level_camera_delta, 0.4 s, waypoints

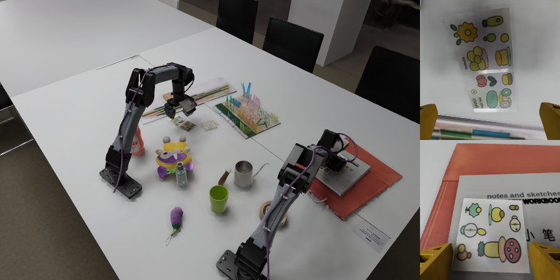R 538 918 854, 63 63 46, 59 0 -80, 66. L -148 894 1144, 0 100 -1, -73 -1 -69, 91. Camera 956, 0 69 73, 100 0 0

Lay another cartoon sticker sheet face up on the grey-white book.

R501497502501499499493 L500501500500501500499
